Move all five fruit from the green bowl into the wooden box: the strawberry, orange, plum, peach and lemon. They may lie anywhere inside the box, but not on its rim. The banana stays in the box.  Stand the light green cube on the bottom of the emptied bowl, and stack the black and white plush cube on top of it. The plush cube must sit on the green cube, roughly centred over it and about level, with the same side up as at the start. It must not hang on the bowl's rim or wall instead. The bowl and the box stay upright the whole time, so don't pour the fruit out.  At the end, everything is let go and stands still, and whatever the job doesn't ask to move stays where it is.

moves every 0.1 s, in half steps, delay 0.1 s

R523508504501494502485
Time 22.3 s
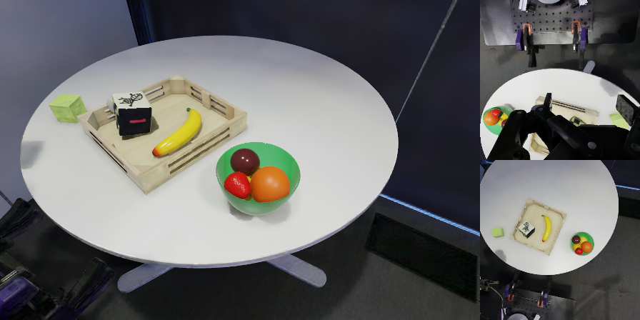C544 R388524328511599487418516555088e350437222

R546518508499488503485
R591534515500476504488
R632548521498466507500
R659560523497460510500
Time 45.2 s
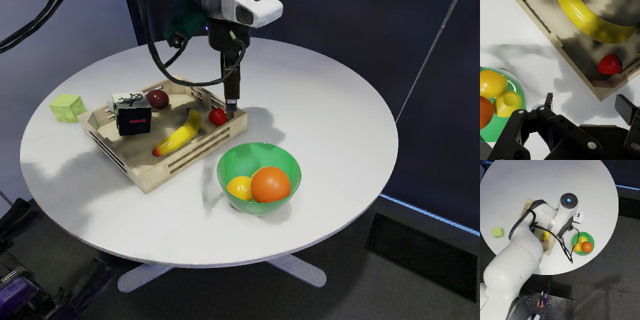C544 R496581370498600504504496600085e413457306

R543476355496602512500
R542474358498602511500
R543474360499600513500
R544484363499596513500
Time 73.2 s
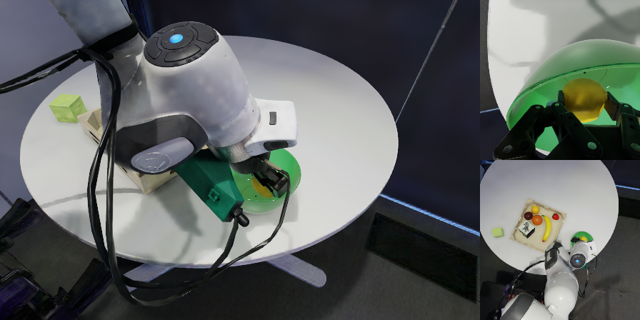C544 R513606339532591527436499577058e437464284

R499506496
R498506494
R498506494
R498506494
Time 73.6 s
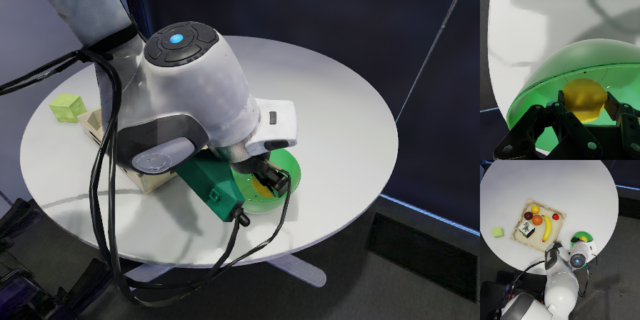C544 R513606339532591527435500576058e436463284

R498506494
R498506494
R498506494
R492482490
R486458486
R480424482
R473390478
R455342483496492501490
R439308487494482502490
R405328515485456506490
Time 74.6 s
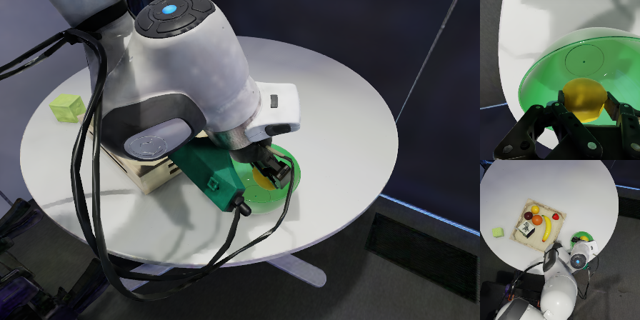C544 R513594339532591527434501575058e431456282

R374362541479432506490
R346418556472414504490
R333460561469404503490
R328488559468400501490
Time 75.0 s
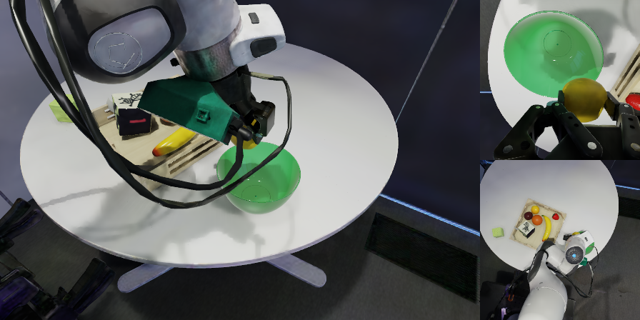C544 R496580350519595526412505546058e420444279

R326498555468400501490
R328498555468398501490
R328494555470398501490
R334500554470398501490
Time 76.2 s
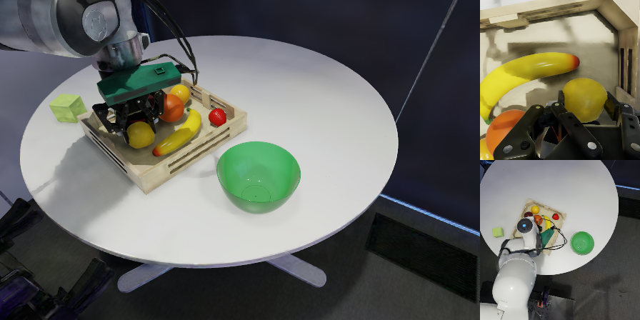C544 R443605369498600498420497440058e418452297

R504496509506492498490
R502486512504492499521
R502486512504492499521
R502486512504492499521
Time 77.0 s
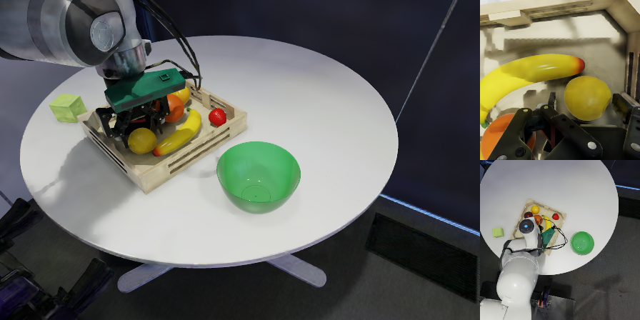C544 R444606370499600499422499437079e419454298

R497490499
R499490496
R497492497
R496494495
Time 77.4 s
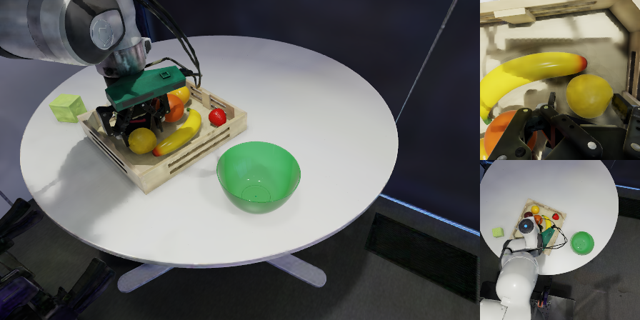C544 R444605371500600500423500436079e419454298

R493496494
R493498492
R493500494
R494500496
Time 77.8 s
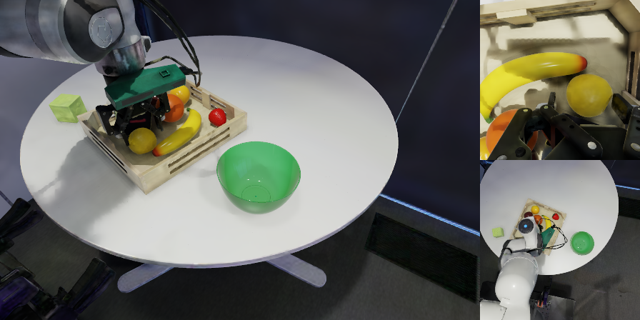C544 R444604370500600500423500437079e418453297

R497500497
hold
hold
hold
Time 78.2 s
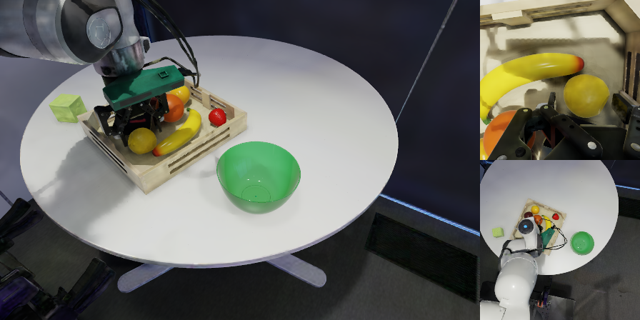C544 R443604370499600500422499437079e418452297

hold
R497478499
R496458495
R496430489
R495412481
R487382477497508499500
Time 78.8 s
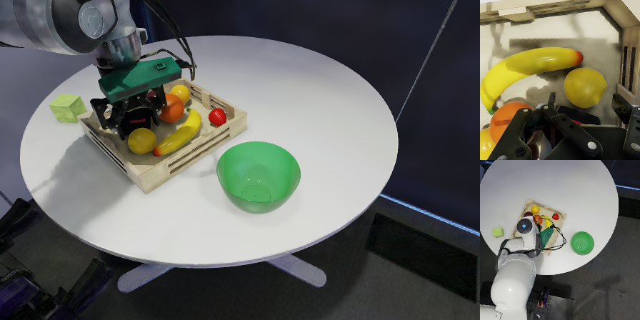C544 R442598371499600501423500437079e414448294

R479358478496516500500
R444376511496532500500
R413402542495544498500
R380452567495556498500
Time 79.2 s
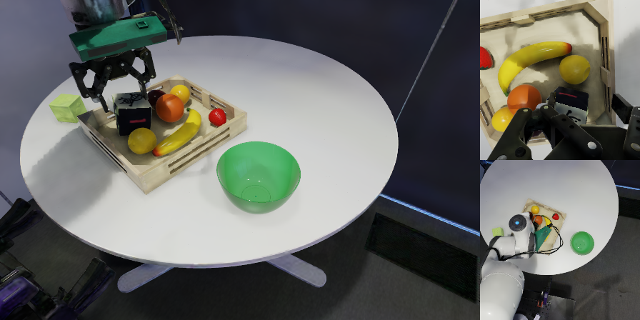C544 R437579373499600502416500446079e405440289

R360492583496562500500
R355518585496564501500
R362528587496566501500
R372538591496568501500
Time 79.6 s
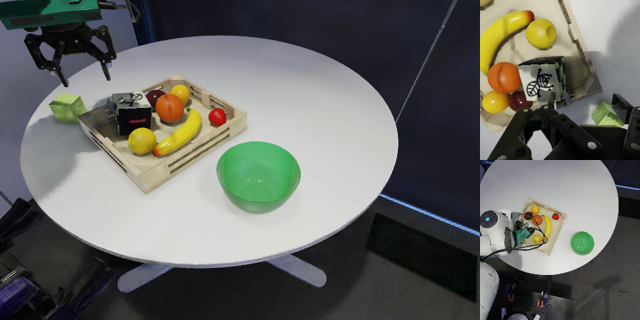C544 R412577385499600502404500472079e397439293

R378544596496568500500
R389560596496562500500
R399572594495556498500
R436578574494540496500
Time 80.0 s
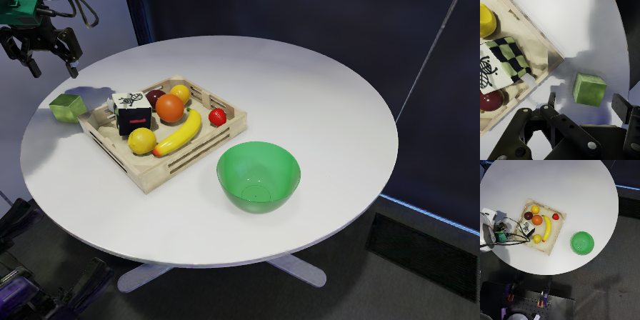C544 R392580395497600502400497499079e392442300

R467580555494526496500
R500572534496514495500
R519562521498510494500
R524544519500506494500
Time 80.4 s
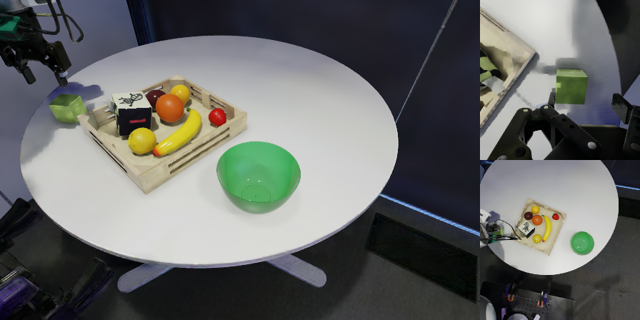C544 R383590400497600500401497511079e391448309

R520530520500506494500
R515520522502504493500
R513516523502504495500
R512516521502504495500
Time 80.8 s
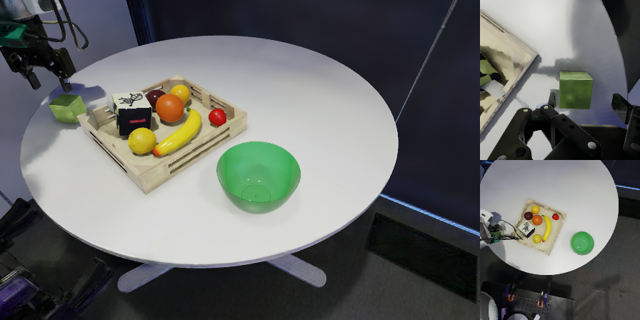C544 R384591400497600499401497511079e392450310

R514516520502504495500
R511516517500504496500
R508514514
R502510510
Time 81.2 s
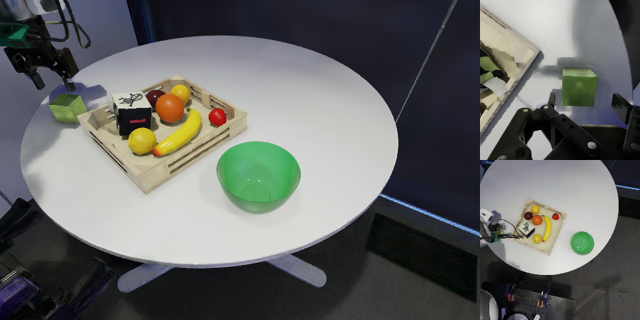C544 R386593402499600500401499513079e392451312

R501504504
hold
R501496497
R500494496
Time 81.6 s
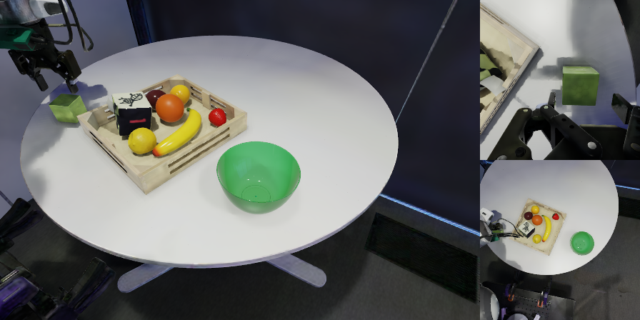C544 R386594403499600500401499513079e392453313

R500496496
R500496496
R500496496
R500496496
R500496496
R500496496
R501510497
R504526499
R504544500
R501562502
R497564503
R495562504
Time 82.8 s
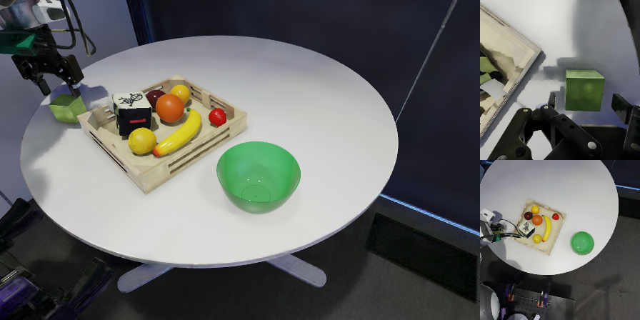C544 R387599401500600499401500513079e392454315

R495544508
R496528512
R497516514
R499510515
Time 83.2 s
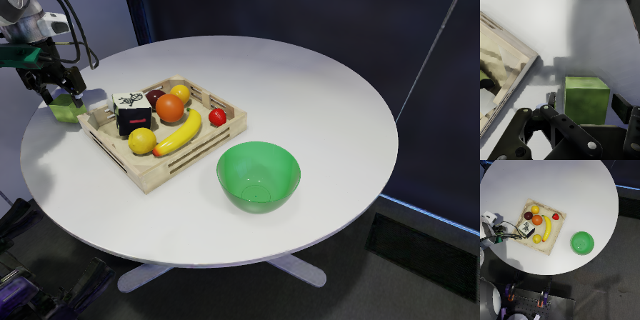C544 R386603400500600498401500513079e393457317

R498510511
R498510507
R499508503502500499460
R500504500500500500460
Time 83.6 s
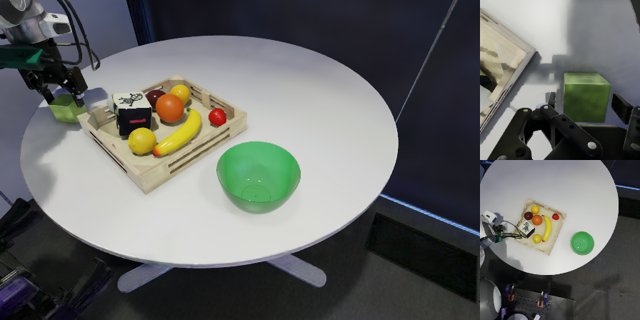C544 R386604402500600500401500513075e393458318

R500500500500500500460
R500496500500500500460
R500496500500500500460
R501498497500500500460
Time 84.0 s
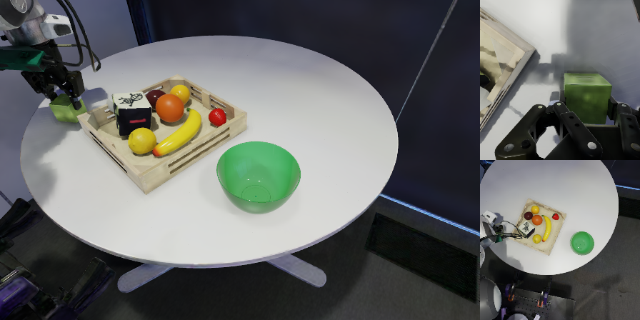C544 R386605402500600500401500513054e393458318

R501498497500500500460
R501498497500500500460
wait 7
R499474492
R498450488
R497418482
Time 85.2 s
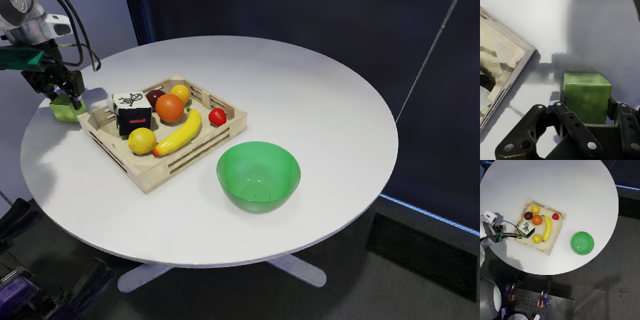C544 R386604403500600501401500513054e392457316

R496390472
R519364448496508501490
R544346430494514502490
R592372416493518503490
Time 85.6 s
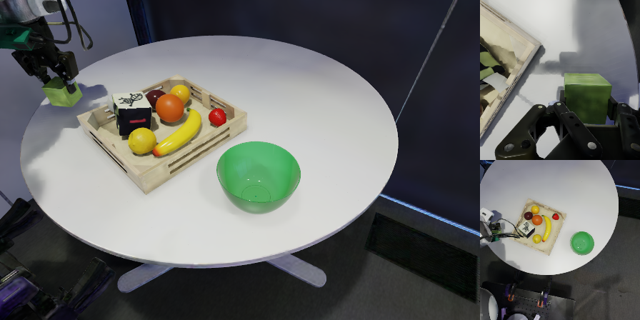C544 R389588402501600503402500517054e392449309

R628404409493520503490
R650444398493522505490
R654474392494522507490
R654488386496522506490
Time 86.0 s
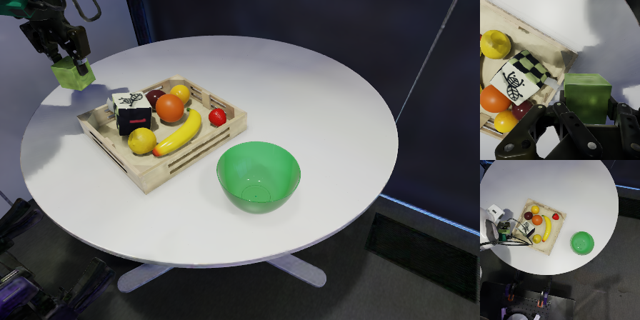C544 R411576392502600502405501530054e393440297

R650490388496522506490
R645488392498522505490
R643484397500522504490
R643484399501522504490
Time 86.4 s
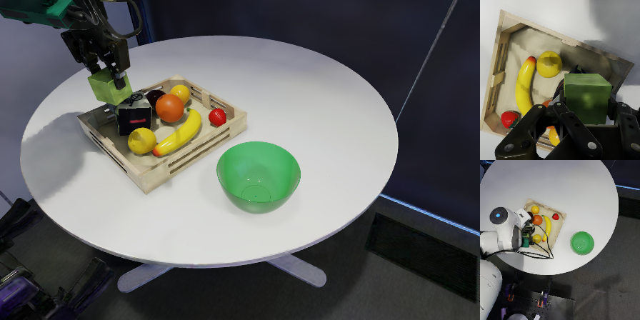C544 R437575376502600500410502543054e398438290

R644484400502522506490
R645484402502522506490
R645486404502522506490
R648486410502522506490
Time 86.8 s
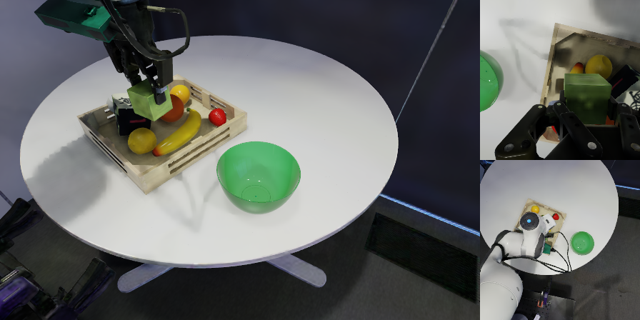C544 R462573360502600500417502556054e402437285

R648486416500522506490
R651490419501522508490
R653498423501522508490
R655516428502522510490
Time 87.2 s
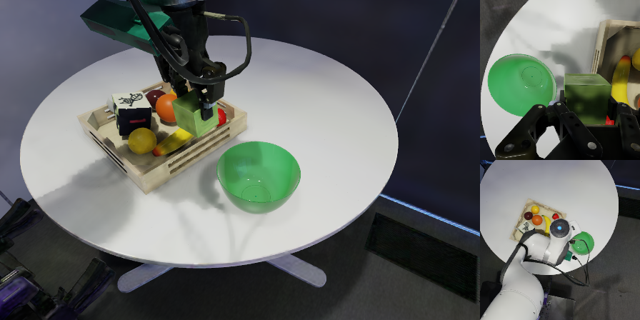C544 R486570345504600500426503567054e409439282

R654534433502522510490
R620556456500514511490
R588570479502506510490
R540570500502500510490
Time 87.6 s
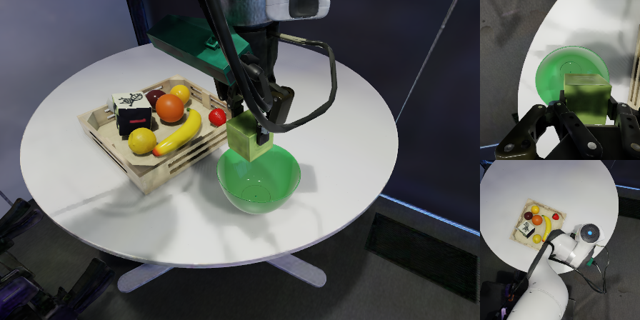C544 R507574334504600499433503575054e417444282

R511560511502496510490
R499538515503496507490
R499518515504496505490
R502508516506496504490
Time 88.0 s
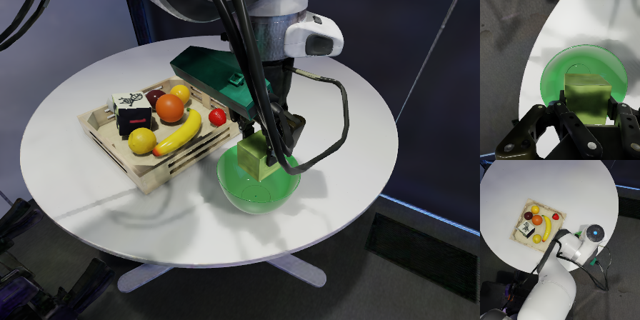C544 R507581333501600498434502575054e422448283

R502504516506496504490
R502504516506496504490
R502504516506496504490
R501506515503496503490
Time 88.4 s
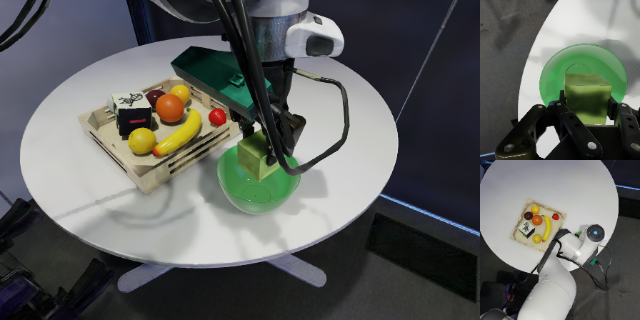C544 R508581334501600499433501574054e423448284

R501506508
R501506504
hold
hold
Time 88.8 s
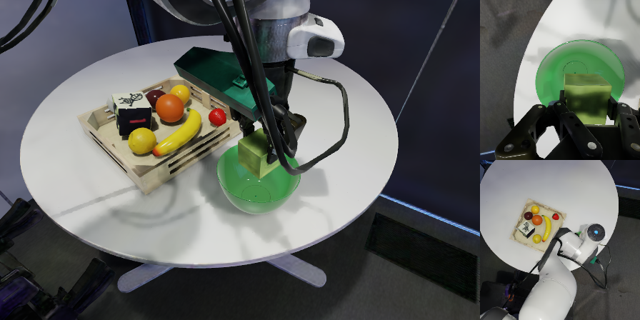C544 R508582335500600500432500573054e423449284

hold
R499496496
R497498497
R497498497
R497498497
R497498497
R497498497
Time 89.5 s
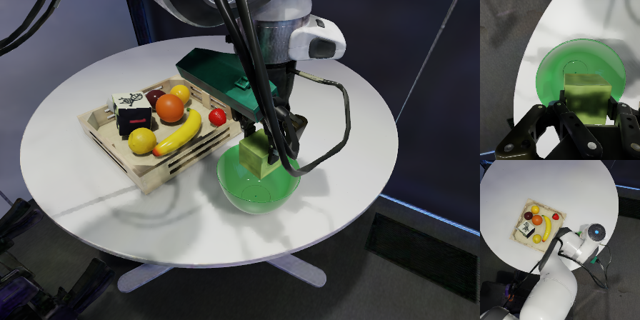C544 R508582335500600500432500573054e424449284

R497498499
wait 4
R503518501
R508538505
R508562505
R511584507
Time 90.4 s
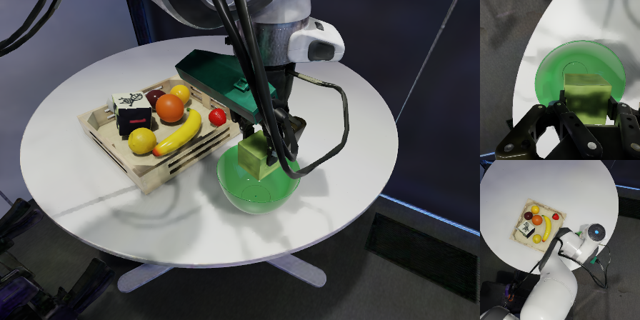C544 R507584335499600499432499573054e425451285

R514596510
R517602511
R514592508
R510580505502500495490
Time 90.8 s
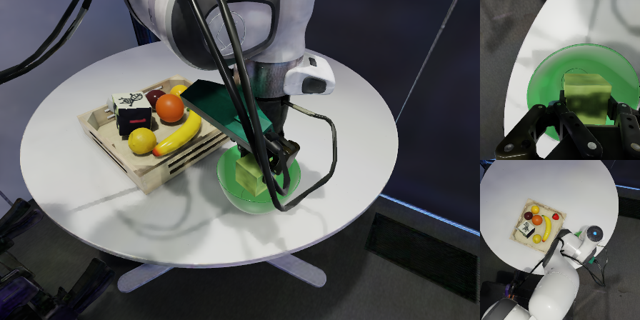C544 R506596335497600499432499574054e429456287

R512552504502500495490
R515530505502500493490
R517514506503500492490
R517508506503500492490
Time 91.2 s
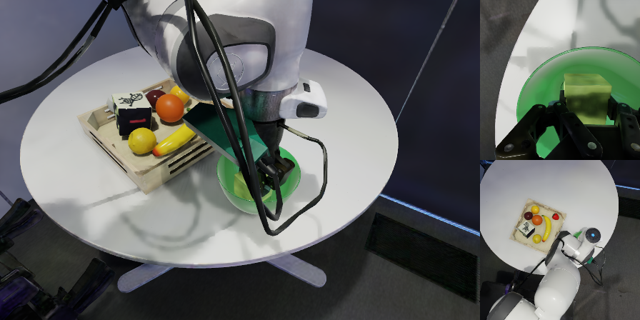C544 R506602334497600499432498574054e431460288

R515508505502500493490
R512510504502500495490
R510510503500500496518
R507510502500500496518
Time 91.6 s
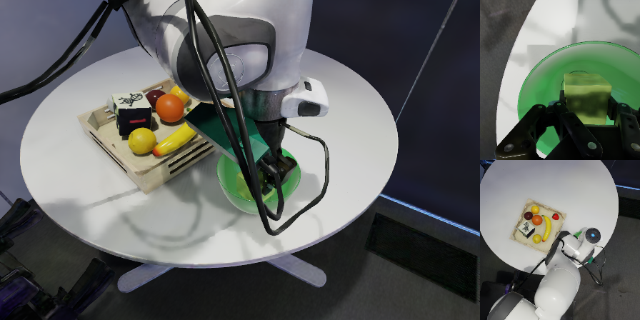C544 R507602335498600500432499574054e432460288

R504506500499500498518
R502502499499500498511
R501500497
hold
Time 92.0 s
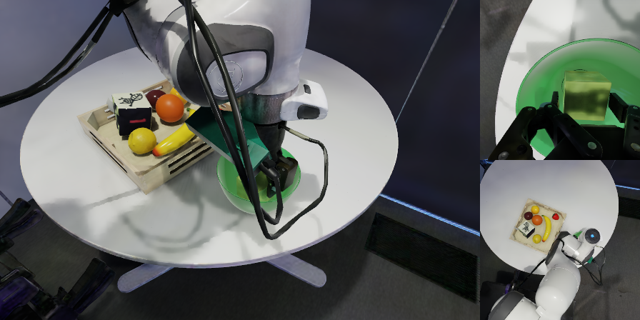C544 R508603335499600501432499574072e432461288

hold
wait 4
R495478498
R490456495
R485424493
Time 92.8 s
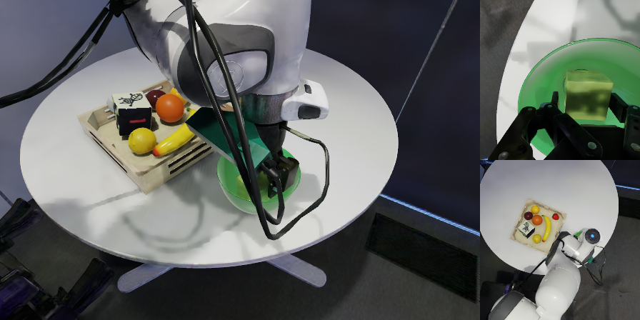C544 R508602335500600501432499573072e431459288

R477400490
R440380506497504503516
R404370524498508505516
R372394557498514505513
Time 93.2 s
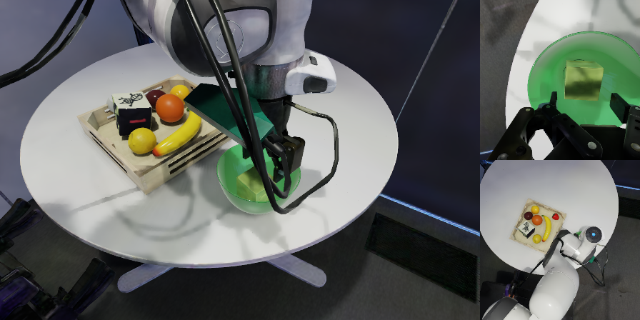C544 R508589338502600502433500574084e426453287

R349420581498516505500
R333452591497518508500
R326474589497520508500
R329482584497520508500
